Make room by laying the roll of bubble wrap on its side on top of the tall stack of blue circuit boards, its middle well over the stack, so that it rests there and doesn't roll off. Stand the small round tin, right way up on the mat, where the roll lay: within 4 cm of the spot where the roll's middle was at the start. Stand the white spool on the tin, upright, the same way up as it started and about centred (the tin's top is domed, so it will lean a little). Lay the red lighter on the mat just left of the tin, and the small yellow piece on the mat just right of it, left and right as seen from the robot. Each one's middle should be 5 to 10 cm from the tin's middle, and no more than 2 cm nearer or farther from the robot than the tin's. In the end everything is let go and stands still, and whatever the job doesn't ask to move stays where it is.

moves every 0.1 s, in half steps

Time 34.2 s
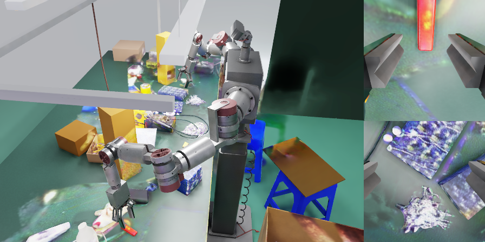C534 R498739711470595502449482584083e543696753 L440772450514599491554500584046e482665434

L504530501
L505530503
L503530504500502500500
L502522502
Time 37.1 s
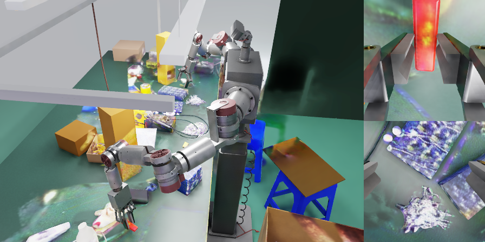C534 R498739711470595502449482584083e543696753 L441776451515598490555500583022e482666435

L484470613517528504490e485494520
L481436717529552508490e468488543
L498394795538576513490e457480565
L505424689526550510490e472484542
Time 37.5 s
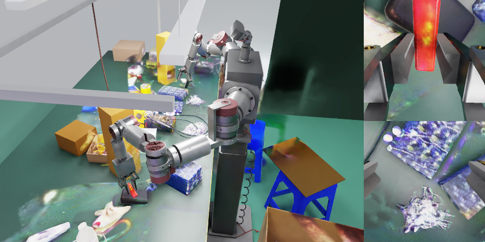C534 R498739711470595502449482584083e543696753 L439762494508599506583490555022e476664444

L534402697526560512490e473478550
L589352764533594519490e463464578
L569392684524566515490e474472558
L594392650521570519490e480468559
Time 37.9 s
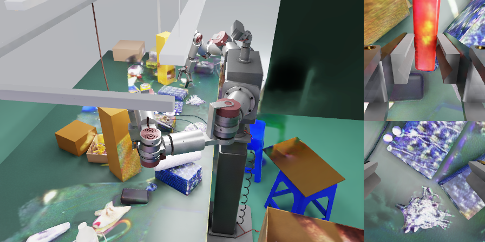C534 R498739711470595502449482584083e543696753 L453739534505598521600493506022e470658456

L649362666522596529490e477454580
L679358650521606535490e481444594
L661394592515592534490e490448582
L624430549510570529490e497460563
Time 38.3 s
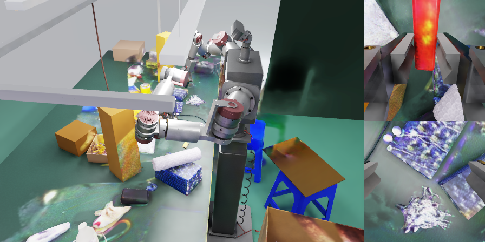C534 R498739711470595502449482584083e543696753 L482717558502595531584515448022e467650471

L574462522505542520490e499474538
L529486508501518508490e500488516
L507498503
hold
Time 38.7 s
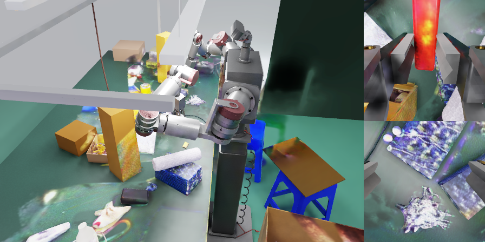C534 R498739711470595502449482584083e543696753 L492712560501594533571523434022e467647477

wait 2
L501514504498500500490e499504510
L504554514488504500490e496514541
L509604523476510501490e498528583
L522648527466516505490e505544619
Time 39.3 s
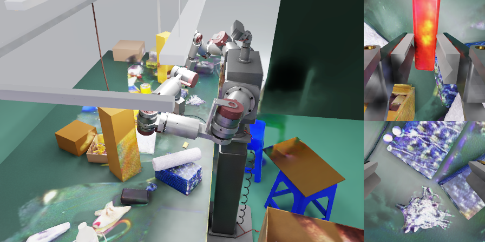C534 R498739711470595502449482584083e543696753 L492726564500598522568516428022e468650487

L533676521463524509490e518558639
L540686514464532513490e535568643
L546676508466534517490e550572636
L547648503473534520490e560568619
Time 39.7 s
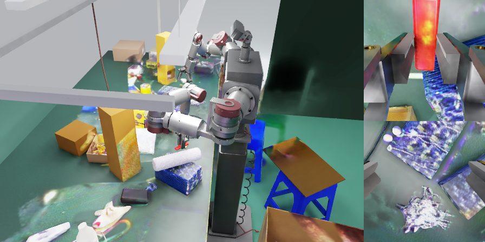C534 R498739711470595502449482584083e543696753 L499762566490600498550503414022e474662513

L541610502482532517490e555556589
L529566504489522510490e538534551
L514526502496510503490e517514520
L506506501
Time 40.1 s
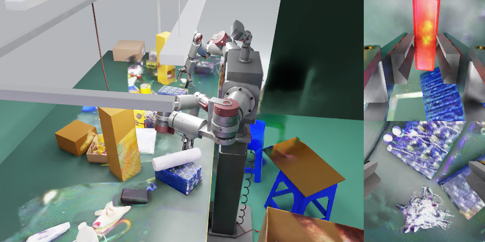C534 R498739711470595502449482584083e543696753 L503774567484598493539500408022e481669524

hold
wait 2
L500512500
L502522502
L504526501
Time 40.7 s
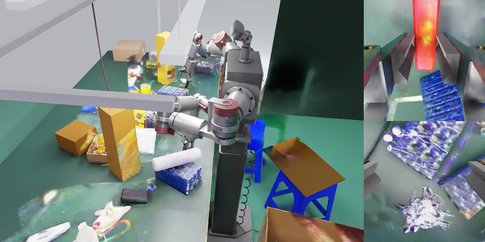C534 R498739711470595502449482584083e543696753 L504776567484598494538500408022e481671524

L504526501
L504524499
L504524499
L504514499
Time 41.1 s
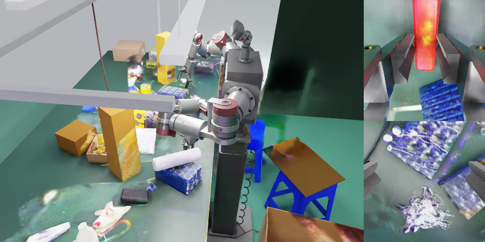C534 R498739711470595502449482584083e543696753 L504781567484598494538500407022e482673525

L502510500
L500512500
L502508500500498500516e502516498
L502502500500498500516e502514498
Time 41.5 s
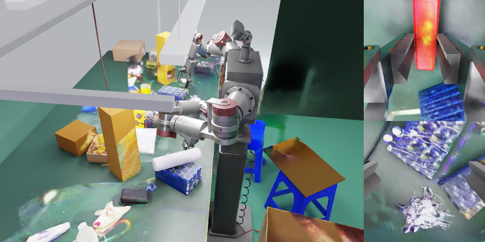C534 R498739711470595502449482584083e543696753 L504783567484598493538500408022e482675525

L502502500500500500514
hold
hold
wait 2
L500488500
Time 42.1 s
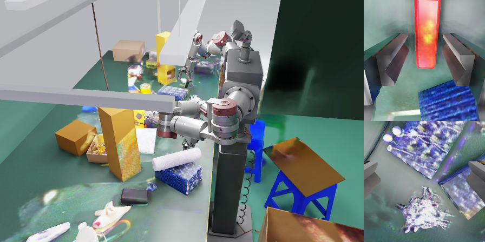C534 R498739711470595502449482584083e543696753 L505783567484598494538500408036e483676524

L500476500
L500470500
L498470500
L498476500
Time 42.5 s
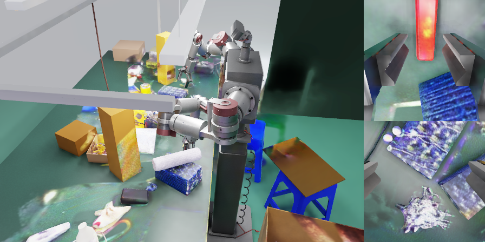C534 R498739711470595502449482584083e543696753 L505777567484598493538500408036e482673524

L498480500
L498482500
L498488502
L498496500
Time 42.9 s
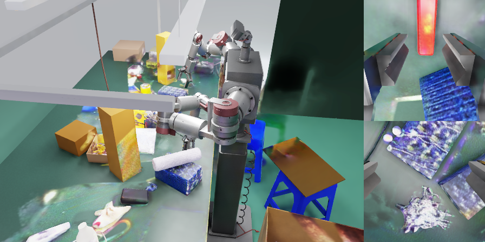C534 R498739711470595502449482584083e543696753 L505775567484598493539500408036e481671524

hold
hold
L498494500e500500500
L492478499498496500500e497498496
L485458496498492502500e495496493
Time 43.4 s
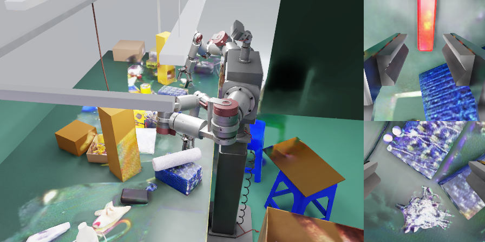C534 R498739711470595502449482584083e543696753 L504771567484598492540500409036e481671523

L476438489499490504500e490496487
L471422482496490503500e487496482
L466410473496488503500e487496480
L462404463494486503500e485498478
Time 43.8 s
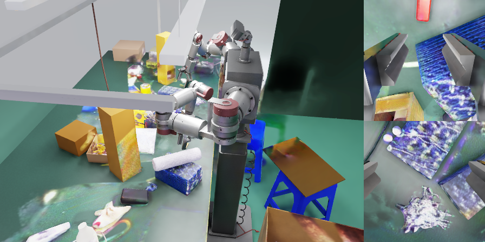C534 R498739711470595502449482584083e543696753 L497754562482598488548498412036e478670520

L459402455494488501500e485498478
L460402447494490501500e484500476
L459408441494490501500e487500478
L461418439494492499500e487502480
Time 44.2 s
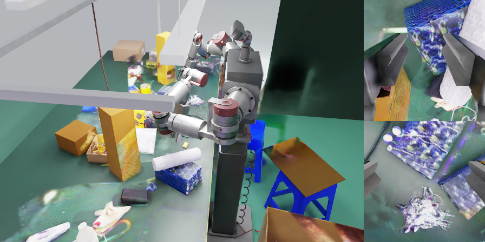C534 R498739711470595502449482584083e543696753 L489735551483597482554495416036e476670515

L463428441494494499500e489502481
L468442448496494501500e492502485
L476458461496496501500e494502489
L486476476e497500492
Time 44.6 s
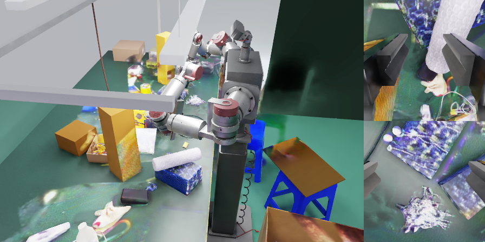C534 R498739711470595502449482584083e543696753 L483724541483596479557492418036e474671513

L495492491e497500496
hold
hold
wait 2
R493500493498500500500e498502498
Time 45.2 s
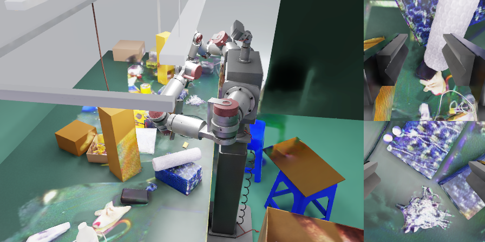C534 R498739711470595502449482584083e542696752 L482723541483596478557491419036e474671512

R476498471490500503500e493508491
R449496443481500507500e485518480
R425494416471500508500e475528469
R404488395463500509500e468534458
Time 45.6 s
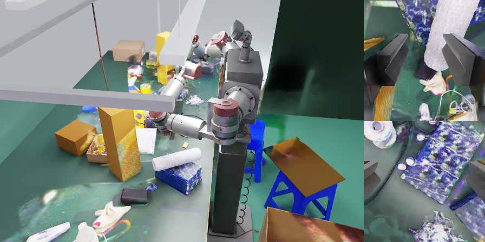C534 R489738700466594491450491586083e540699749 L482723541484596478557491419036e474671512

R386484379459500512500e462538447
R368480369458502514500e457540438
R358480367458506514500e455542426
R352486368460508514500e453540414
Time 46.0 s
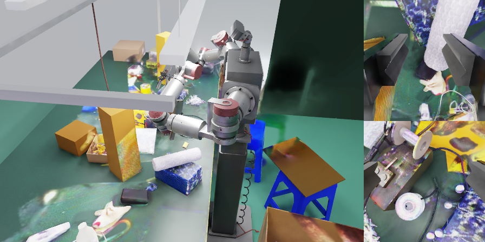C534 R462735675456583465452512587083e531707737 L482723541484596478557491419036e474671512

R350496368466508513500e456538405
R352512370471508512500e459534397
R362526368478506513500e464530390
R378544366486506512500e471524385
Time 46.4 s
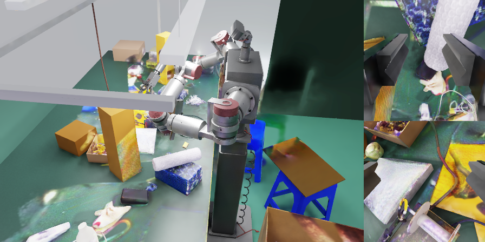C534 R430736650446569452456525586083e523714717 L482723541484596478557491419036e474671512

R395558362494504513500e477518382
R419566356500500514500e483510381
R443572355506496513500e491504384
R467572355512492514500e496498387
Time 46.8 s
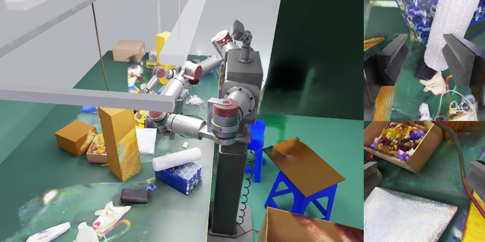C534 R410752620438563453454519587083e519716691 L482723541484596478557491419036e474671512

R487564354516488516500e503494394
R504556358519484518500e508490402
R517546366517482520500e513490411
R527536379517482518500e517490425
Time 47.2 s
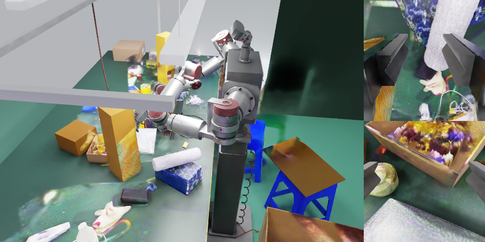C534 R410764594434561455444501583083e521715672 L482723541484596478557491419036e474671512

R532530396514484516500e517488435
R528518415512486514500e515490449
R525512436510488511500e511492464
R515504462505492507500e507494479
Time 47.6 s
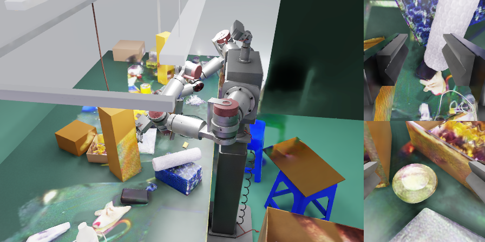C534 R415768579433558454437489577083e523713663 L482723541484596478557491419036e474671512

R506500485e503498492
R501500496
hold
hold
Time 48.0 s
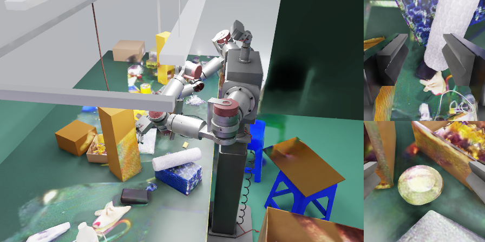C534 R416768578433558454437488576083e524712662 L482723541484596478557491419036e474671512

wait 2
R500512500
R498524498
R497530496
R495524497
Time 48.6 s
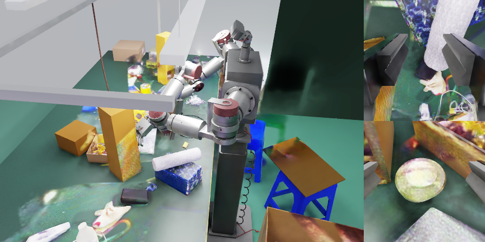C534 R415773578433558454437488577083e523712661 L482723541484596478557491419036e474671512

R498522498
R500522498
R500520500
R500516498
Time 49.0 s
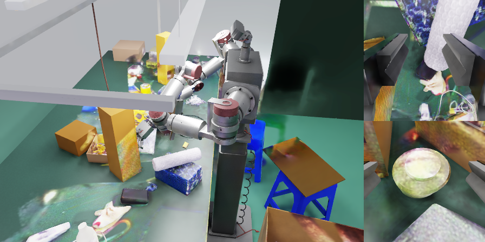C534 R415777578433558454437488576083e523710659 L482723541484596478557491419036e474671512

R500508500500500500460
R500500498500500500460
R500500500500500500468
R500500500500500500482
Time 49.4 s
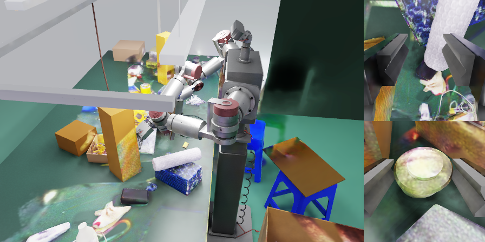C534 R415778577433558454437488577058e523710659 L482723541484596478557491419036e474671512

R500500500500500500482
R500500500500500500482
R501490504
R503478506
R503474508
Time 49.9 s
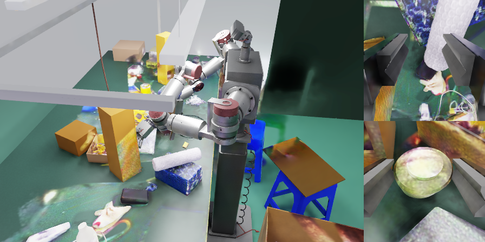C534 R416774577433558453436488576058e523711660 L482723541484596478557491419036e474671512

R503474510
R501474510
R501474508
R501474508
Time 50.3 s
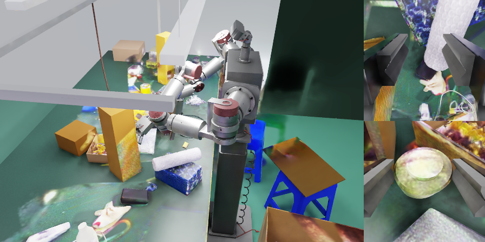C534 R416769578433558453436488576058e524713662 L482723541484596478557491419036e474671512

R501484506
R501496504
hold
hold
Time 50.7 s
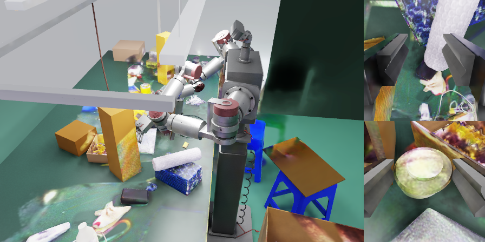C534 R416767579433558453436487576058e524714663 L482723541484596478557491419036e474671512

hold
R498496502e501502504
R497486508499498504490e500508516
R498474514499494508490e501518534
R505470520499490510490e501524548
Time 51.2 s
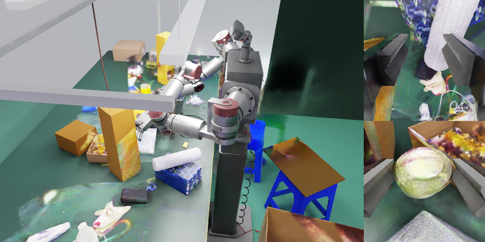C534 R416763580432555451435486574058e524716668 L482723541484596478557491419036e474671512

R521466519498484512490e505528564
R547472515499478510490e509532577
R580486507501472508490e512532585
R615498500503466506490e519530592
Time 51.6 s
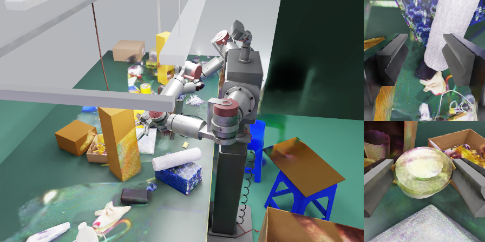C534 R426757581437549440425481564058e526721681 L482723541484596478557491419036e474671512

R651516494505462503490e526526595
R679532494506458499490e530520597
R702544501507454493490e532514592
R712548510508456489490e532510584
